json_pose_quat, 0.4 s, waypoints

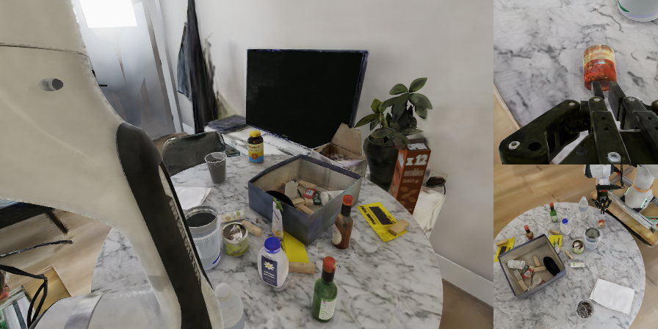R 227 -87 77, 46 60 -66, 79 -62 -1, 13. Camera 159 -412 578, 66 59 -48, 64 -77 -6
{"arm": {"position": [0.227, -0.087, 0.077], "rotation": [0.185, -0.820, -0.397, -0.369], "gripper": 0.013}}

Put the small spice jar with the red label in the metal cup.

{"arm": {"position": [0.231, -0.090, 0.073], "rotation": [0.183, -0.816, -0.393, -0.381], "gripper": 0.012}}
